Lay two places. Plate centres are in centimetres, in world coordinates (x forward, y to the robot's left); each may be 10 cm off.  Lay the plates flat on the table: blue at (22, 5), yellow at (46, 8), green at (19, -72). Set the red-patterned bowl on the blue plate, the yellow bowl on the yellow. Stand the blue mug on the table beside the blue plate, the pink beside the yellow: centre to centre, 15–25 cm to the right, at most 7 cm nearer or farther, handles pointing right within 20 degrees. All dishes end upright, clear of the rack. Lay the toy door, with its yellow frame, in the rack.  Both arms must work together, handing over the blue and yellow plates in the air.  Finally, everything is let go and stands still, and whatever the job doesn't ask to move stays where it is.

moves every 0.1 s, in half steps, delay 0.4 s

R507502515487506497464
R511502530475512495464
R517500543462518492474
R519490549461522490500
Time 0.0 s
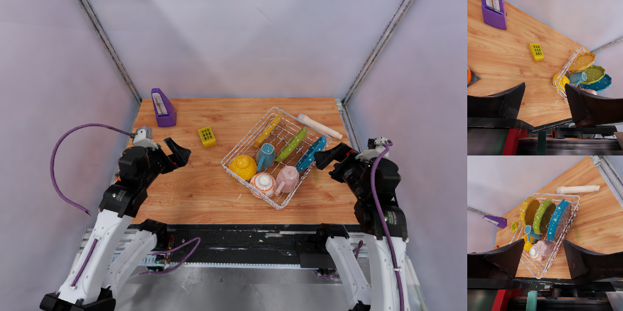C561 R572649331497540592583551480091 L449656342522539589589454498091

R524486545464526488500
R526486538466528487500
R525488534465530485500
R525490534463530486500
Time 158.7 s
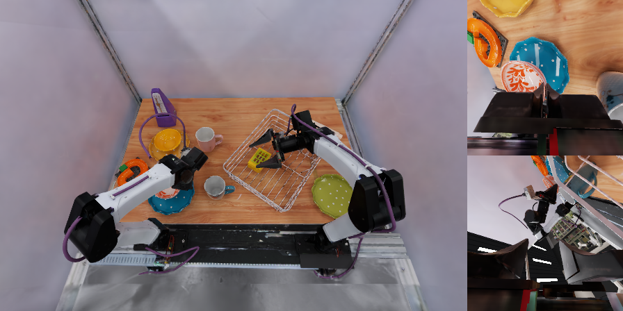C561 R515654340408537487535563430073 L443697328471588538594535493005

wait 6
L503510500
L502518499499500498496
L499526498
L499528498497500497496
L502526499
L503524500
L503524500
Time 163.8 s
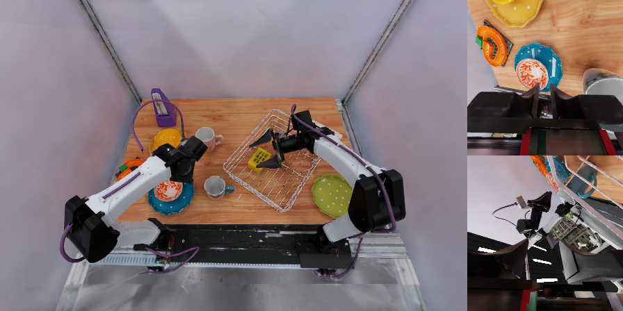C561 R515654340408537487535563430073 L447684330475588540595529495024

L499494496
L502494499
L501494502
L503494503
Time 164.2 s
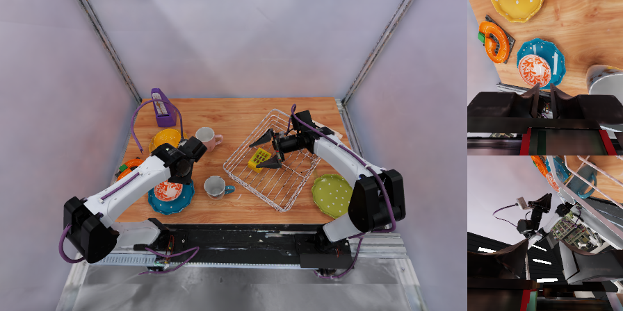C561 R515654340408537487535563430073 L446684328473589537595531494024

L501496504
hold
hold
hold
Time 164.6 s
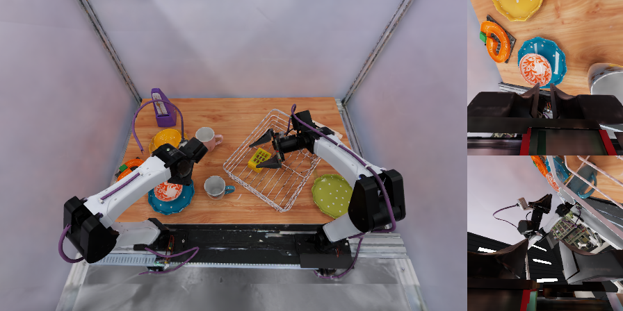C561 R515654340408537487535563430073 L445683327472589537594533493024

hold
hold
hold
hold
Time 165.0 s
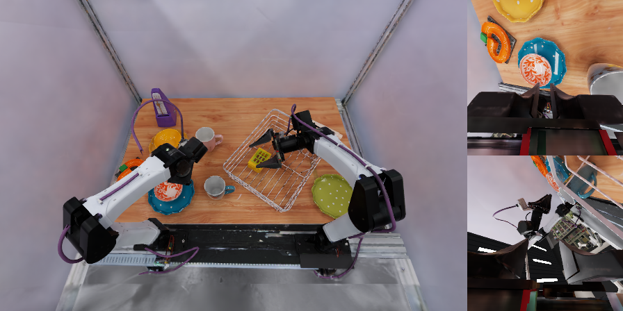C561 R515654340408537487535563430073 L446683327473588538594532493024

hold
hold
hold
hold
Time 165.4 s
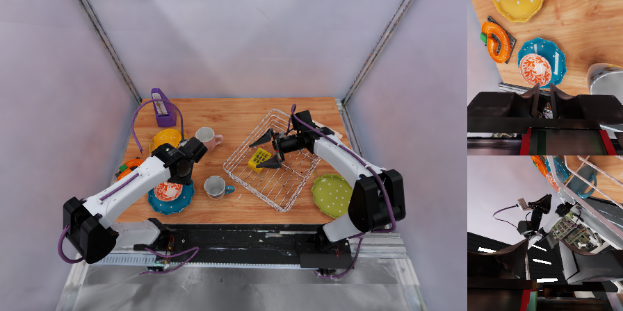C561 R515654340408537487535563430073 L446683327473588538594532493024

hold
hold
hold
hold
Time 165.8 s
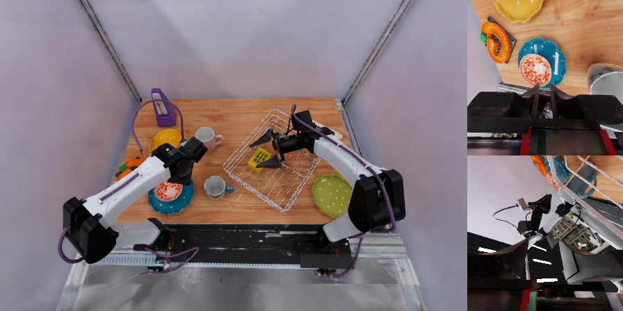C561 R515654340408537487535563430073 L446683327473588538594532493024

done
